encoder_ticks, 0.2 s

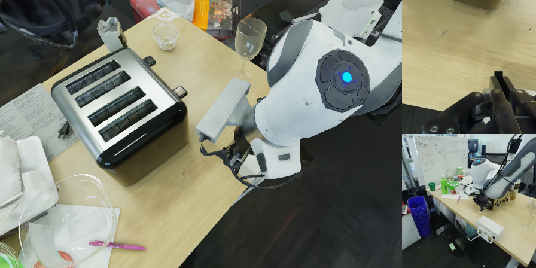R joints 18 37 -6 -108 -21 144 -78, 629 85 108, 8 -28 -96, -96 -29 0, 9. Camera 831 204 632, -30 -34 -89, -75 66 1
2250,2474,1979,819,1810,3683,1162,9

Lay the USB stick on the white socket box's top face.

2313,2382,1963,678,1771,3713,1255,0
